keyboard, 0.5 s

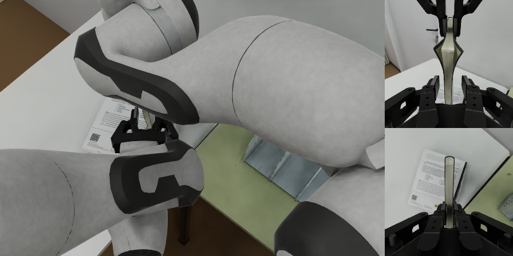R -101 671 532, 0 98 19, 100 0 3, 9. L -97 739 459, -5 27 96, 100 0 5, 35. Camera 985, 0 87 50, 100 0 0

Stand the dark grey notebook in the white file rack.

R> d9 s9 e2 x9 L> a19 r14 s54 q2
